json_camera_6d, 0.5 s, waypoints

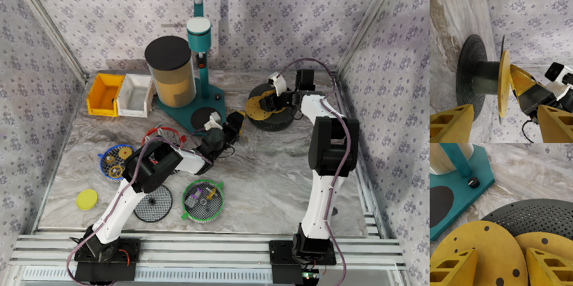R 193 -171 989, -63 -15 76, 71 -51 48, 43. L 100 -87 958, 61 -66 43, 2 -53 -85, 56. Camera 877, -2 -48 -88
{"right": {"position": [0.193, -0.171, 0.989], "rotation": [-0.318, -0.848, -0.425, 0.711, -0.509, 0.485], "gripper": 0.043}, "left": {"position": [0.100, -0.087, 0.958], "rotation": [-0.791, -0.529, 0.307, 0.025, -0.530, -0.848], "gripper": 0.056}}

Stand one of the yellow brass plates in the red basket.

{"right": {"position": [0.193, -0.170, 0.989], "rotation": [-0.318, -0.848, -0.425, 0.711, -0.510, 0.485], "gripper": 0.044}, "left": {"position": [0.105, -0.098, 0.970], "rotation": [-0.820, -0.502, 0.275, 0.047, -0.537, -0.842], "gripper": 0.057}}
